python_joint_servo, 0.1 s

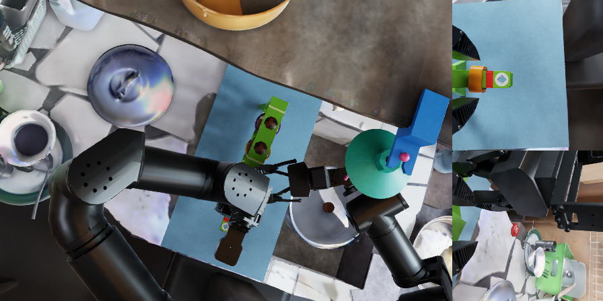R joints -41 -22 55 -98 -23 19 67, 321 145 377, -41 84 -35, 90 43 0, 42. L joints -119 52 -135 -134 -10 -16 -62, 248 158 324, -9 0 -100, 7 100 -1, 47. Camera 217 299 1380, 16 -7 -98, 33 -94 12
right.servo_j([-0.710, -0.390, 0.966, -1.710, -0.399, 0.334, 1.166])
right.gripper.move(0.042)
left.servo_j([-2.079, 0.906, -2.360, -2.346, -0.181, -0.280, -1.075])
left.gripper.move(0.047)

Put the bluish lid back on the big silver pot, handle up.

right.servo_j([-0.709, -0.389, 0.965, -1.711, -0.399, 0.328, 1.166])
left.servo_j([-2.086, 0.909, -2.358, -2.351, -0.172, -0.287, -1.079])
left.gripper.move(0.048)
